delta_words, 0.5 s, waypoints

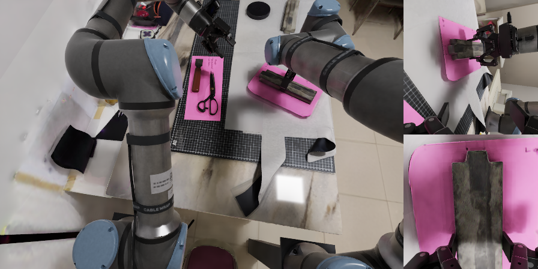R 304 712 539, -7 99 -10, 58 12 81, 66. L 66 580 605, 71 47 -53, 37 -88 -28, 87. Camera 742, -6 91 41, 100 6 0

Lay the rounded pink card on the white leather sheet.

R left 1 down 3 near 1 tipaway 0 open 22 L right 0 open 1
